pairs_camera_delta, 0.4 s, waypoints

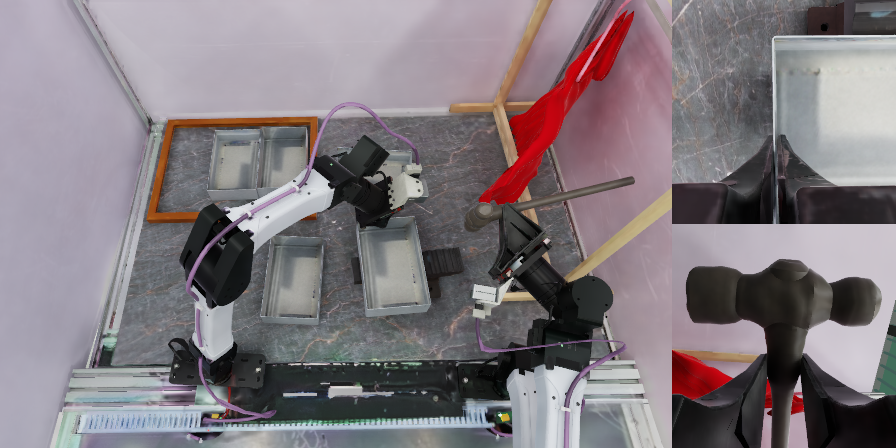R 294 -16 769, -63 -72 28, -16 -23 -96, 26. L 106 -4 971, 65 33 69, 7 87 -49, 3. Camera 998, -2 -48 -88

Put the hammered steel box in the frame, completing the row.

R: position x=+0 y=-2 z=-8 rotation rx=+1.6 ry=+0.4 rz=-0.1 grip=-26 | L: position x=-5 y=-24 z=-18 rotation rx=+0.4 ry=-3.1 rz=-6.9 grip=-3
